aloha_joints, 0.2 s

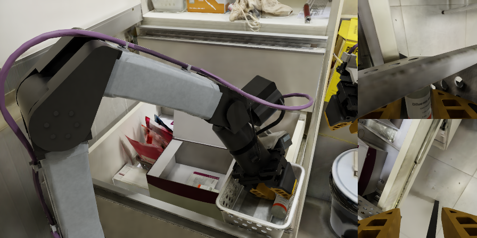R joints -7 82 74 -66 -18 -12, 302 -216 -129, 30 28 -91, 16 -96 -24, 34. L joints -49 96 63 -33 23 -31, 201 -92 -219, -4 -53 -84, -36 -78 51, 25. Camera -241 -10 239, 82 18 -54, 16 -98 -9
[-0.847, 1.668, 1.093, -0.583, 0.399, -0.544, 0.27, -0.128, 1.432, 1.286, -1.145, -0.319, -0.208, 0.37]

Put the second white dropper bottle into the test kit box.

[-0.841, 1.678, 1.080, -0.564, 0.356, -0.548, 0.21, -0.128, 1.432, 1.286, -1.145, -0.319, -0.208, 0.36]
